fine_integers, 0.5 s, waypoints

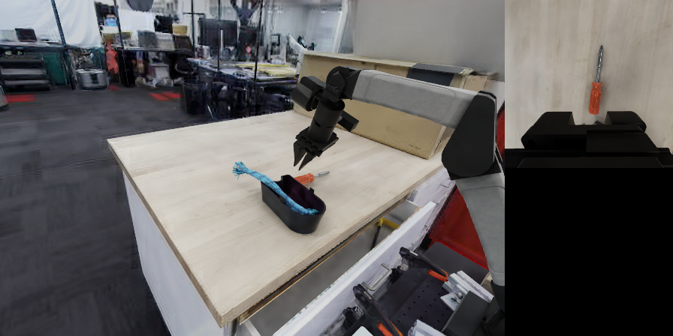R 492 79 87, 33 -22 -92, -94 -15 -31, 15. Camera 98 558 393, 69 -55 -48, -59 -80 8
49159,7947,8701,-22588,20058,-6302,1525

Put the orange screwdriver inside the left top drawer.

48944,7800,7390,-22947,20389,-6295,1572
